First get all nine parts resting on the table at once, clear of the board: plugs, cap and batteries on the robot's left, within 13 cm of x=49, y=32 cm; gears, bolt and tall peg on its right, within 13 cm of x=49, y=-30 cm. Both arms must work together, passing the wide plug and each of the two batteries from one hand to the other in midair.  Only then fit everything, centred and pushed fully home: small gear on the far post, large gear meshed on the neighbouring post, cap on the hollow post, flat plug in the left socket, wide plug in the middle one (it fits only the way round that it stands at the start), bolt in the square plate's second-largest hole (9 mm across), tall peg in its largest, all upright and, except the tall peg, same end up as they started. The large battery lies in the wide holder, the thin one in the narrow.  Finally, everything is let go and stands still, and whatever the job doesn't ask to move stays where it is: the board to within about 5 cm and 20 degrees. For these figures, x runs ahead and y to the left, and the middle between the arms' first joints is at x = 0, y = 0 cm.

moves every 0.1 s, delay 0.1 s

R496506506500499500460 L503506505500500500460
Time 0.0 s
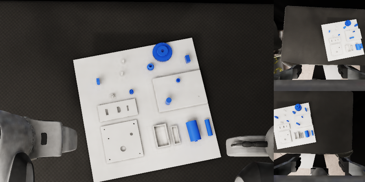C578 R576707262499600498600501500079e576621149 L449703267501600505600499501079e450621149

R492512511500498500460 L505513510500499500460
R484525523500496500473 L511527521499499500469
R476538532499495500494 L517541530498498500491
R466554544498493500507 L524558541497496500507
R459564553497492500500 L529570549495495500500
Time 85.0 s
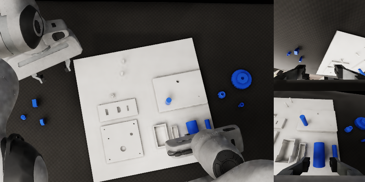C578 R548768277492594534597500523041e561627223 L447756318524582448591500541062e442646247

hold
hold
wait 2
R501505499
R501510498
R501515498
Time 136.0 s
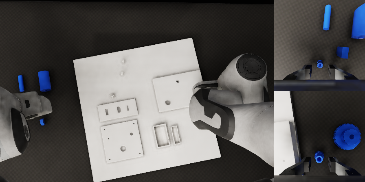C578 R570776307500600498600500504036e569636237 L419778290500600498596500528035e438632232

R499502504 L499506504
R499503504 L499506504
R499503503 L499506504
R499504503 L499506504
R499503502 L499506503
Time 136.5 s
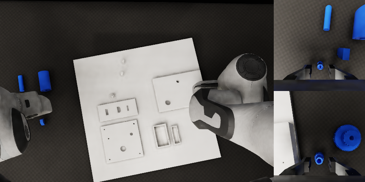C578 R571776308501600499600499504036e569636237 L418778291500600499596500528035e438633233

R499502502 L499504502
R498501502 L500502502
R498500501 L500501502
hold
L499500501
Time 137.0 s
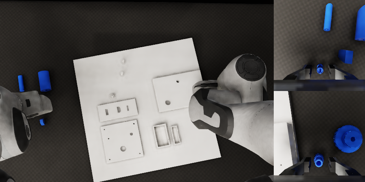C578 R571777309501600500600499504036e568637238 L418780292500600499596500528035e437634234

hold
hold
hold
hold
hold
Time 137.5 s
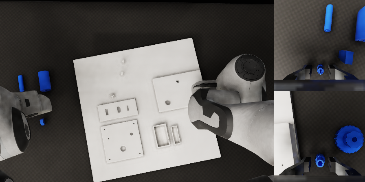C578 R570777309501600500600499505036e568637238 L418779292500600500596500528035e437634234

hold
L500501500500500500480
L500501500500500500480
L500500500500500500489
hold
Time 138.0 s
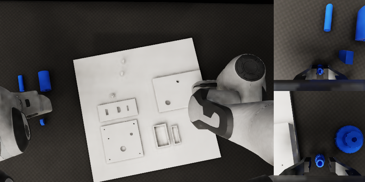C578 R570777309500600500600500505036e568637238 L418780292500600500596500528012e437634234

L501493497500500500494
L502485493500500500495
L503467493500500500495
L503449493
L524438496500506500490
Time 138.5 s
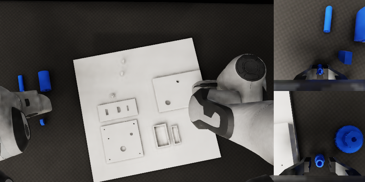C578 R570777309500600500600500504036e569637238 L418778292500600500596500528012e438633233

L544433497500510501490
L569449498499516501490
L585468498499520501490
L590487498498521502490
L588500500498520502490
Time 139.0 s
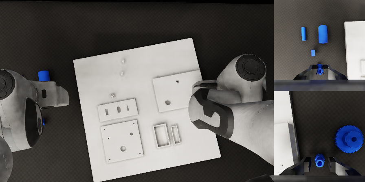C578 R570777309500600500600500504036e569637238 L437762297502600502599498511012e446625222

L584505502498520503490
L581508506498520503490
L574511512499518503490
L569514515499517503490
L553518516498513503490
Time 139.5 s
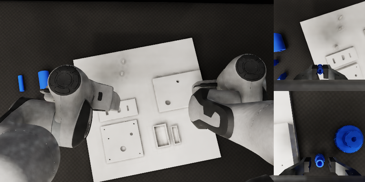C578 R570777309500600500600500504036e569637238 L471763300503600501599498483012e455626225

L540521517498509503490
L521522515498505504490
L509521514499502504490
L501514509499500504490
L498507506500499504490
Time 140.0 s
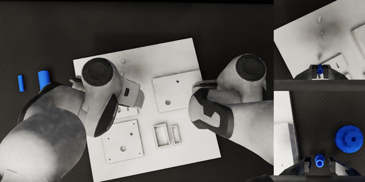C578 R570777309500600500600500504036e569637238 L485770305503600500596497472012e460633233

L497502504500499504490
L497498502500499504490
L497498501500499503490
L497498501500499504490
L497499500500499504490
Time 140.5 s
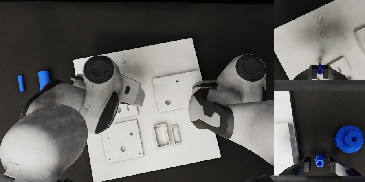C578 R570777309500600500600500504036e569637238 L486772307503600500596497472012e460635236

L498499500500499504490
L498500500500499504490
L498500501500499504490
L498500501500499504490
L498500501500499504490
L498500501500500504490
L498500501500500504490
L498500500500499503490
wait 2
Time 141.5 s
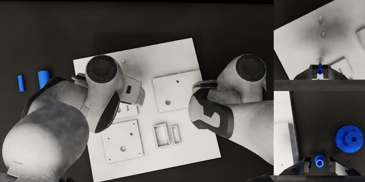C578 R570777309500600500600500504036e569637238 L485772307500600500596500472012e461635236

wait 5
L500500500
L501500500
hold
L501500501
L501501501
L501501501
L502501501
L502502501
L502502501
L502502501
L502502501
L502501501
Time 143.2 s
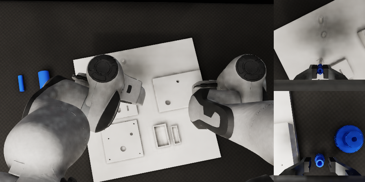C578 R570777309500600500600500504036e569637238 L485773308500600500596500473012e461635236

L501501501
hold
L500501501
hold
L500502500
L500503500
L500502500
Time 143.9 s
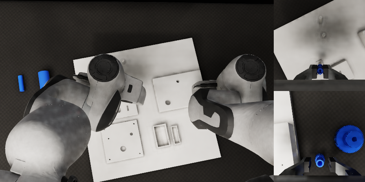C578 R570777309500600500600500504036e569637238 L486773308500600500596500473012e461636237

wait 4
L500502501
L500504500
L500506500
L500507500
L499507500
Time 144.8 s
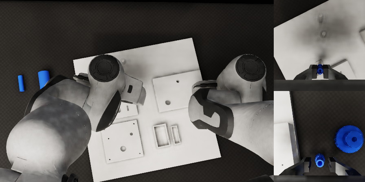C578 R570777309500600500600500504036e569637238 L486775308500600499596500473012e461637237

L499507500
L499505500
L499505500
L499505500
L499505500
L499505500
L499505500
L499505500
L499505500
R500500500500500500482 L498501498501500500516
R500500500500500500482 L496497497501500500516
R500500500500500500489 L496497497500500500515
